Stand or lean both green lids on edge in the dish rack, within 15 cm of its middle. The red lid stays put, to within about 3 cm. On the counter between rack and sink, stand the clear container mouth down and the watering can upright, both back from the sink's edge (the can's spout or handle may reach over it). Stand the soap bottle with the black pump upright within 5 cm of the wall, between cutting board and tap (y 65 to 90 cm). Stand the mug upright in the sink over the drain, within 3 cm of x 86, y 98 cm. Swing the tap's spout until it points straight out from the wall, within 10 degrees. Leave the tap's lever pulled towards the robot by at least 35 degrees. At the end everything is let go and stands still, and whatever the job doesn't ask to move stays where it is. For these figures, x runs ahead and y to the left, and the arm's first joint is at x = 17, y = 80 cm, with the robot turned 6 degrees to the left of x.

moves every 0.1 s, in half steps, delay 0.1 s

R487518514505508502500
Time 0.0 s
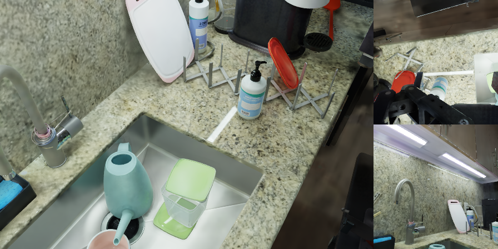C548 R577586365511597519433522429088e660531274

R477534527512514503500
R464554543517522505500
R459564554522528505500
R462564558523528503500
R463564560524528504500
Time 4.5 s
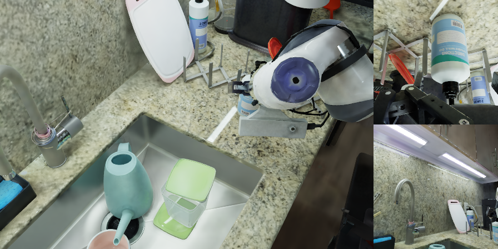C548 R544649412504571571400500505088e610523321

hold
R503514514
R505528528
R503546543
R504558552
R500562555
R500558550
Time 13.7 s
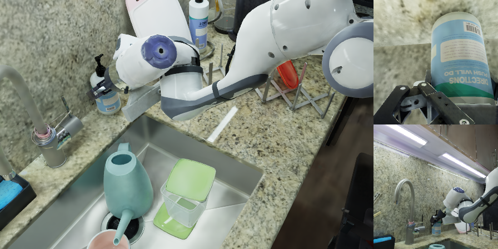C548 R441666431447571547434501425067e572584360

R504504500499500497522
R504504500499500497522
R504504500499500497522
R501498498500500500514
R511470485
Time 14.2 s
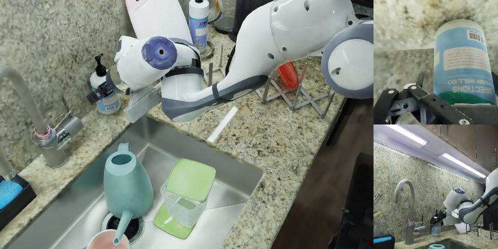C548 R442668432448572547434502425086e573584360

R523448473
R543424456
R562402444
R577390429500500500500
R587384416499500497500
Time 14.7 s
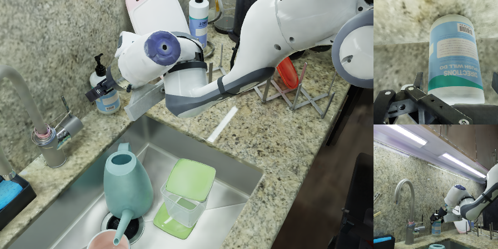C548 R444661427447571546435501424088e574576358

R564400404494496493500
R540418398492494488500
R526446415491494490500
R495458426492492488460
R472462440493488486460
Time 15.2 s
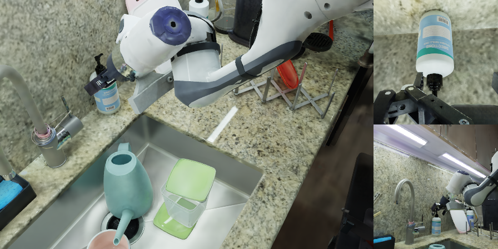C548 R448646415448574543437501422087e580558354

R452460446491486485460
R435456450490486487460
R420456454490486489460
R415462461491486492460
R410468465491486492460
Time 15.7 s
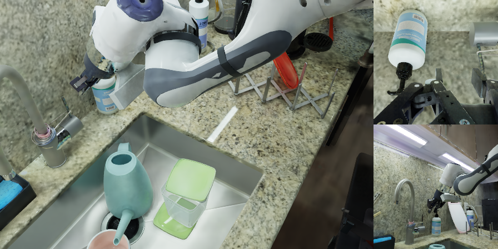C548 R440639405453581534443502418038e578559352

R414474471492488494467
R425476478493490497478
R438492492496494498488
R450502504
R458508510497498501500
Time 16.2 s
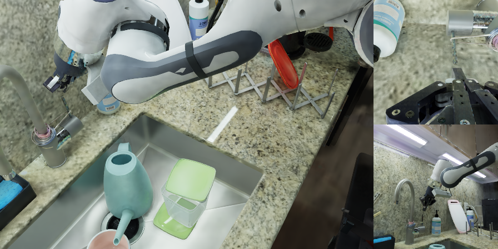C548 R428637399455585528449501414000e571567350

R464508513
R471500511
R474498508
R477496507
R480496506
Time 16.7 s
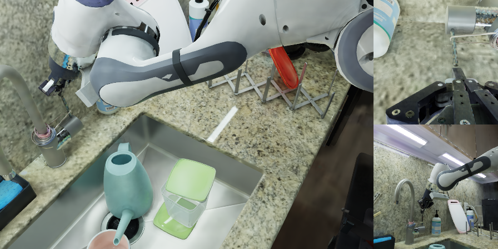C548 R425641401455585526450500413000e566574350

R480498506
R483494504
R486490503
R488486501
R491484500
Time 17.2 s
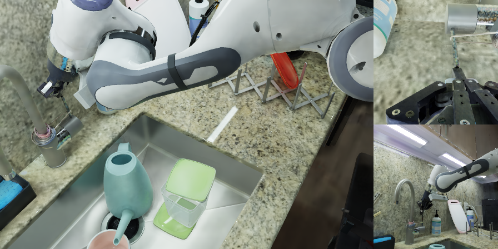C548 R423643402455585526450500413000e565577349

R493482501
R493482501
R494486499
R496490498
R498496499
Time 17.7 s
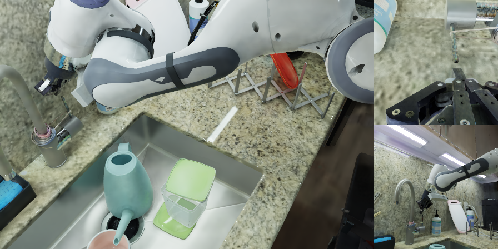C548 R422641402455585527450500413000e564578349

hold
hold
hold
R505518498
R509536493
R524538484
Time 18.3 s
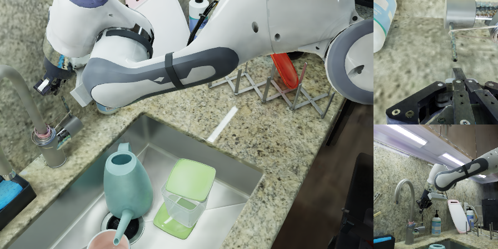C548 R422642402455585526450500413000e564577349

R536534477
R551526472
R567518471
R578516471
R584518471505504498500
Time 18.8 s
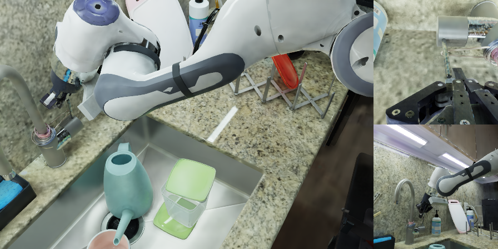C548 R424648397453585524451498413000e567575350

R584526471505504498500
R584532471505504498500
R580532472505504498500
R576530472
R569494476
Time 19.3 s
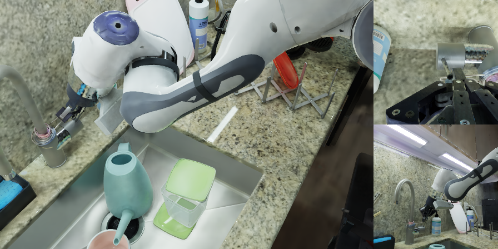C548 R433653392454585524451498413000e572567351

R563460480
R558442486
R551438487
R546458485
R540480483
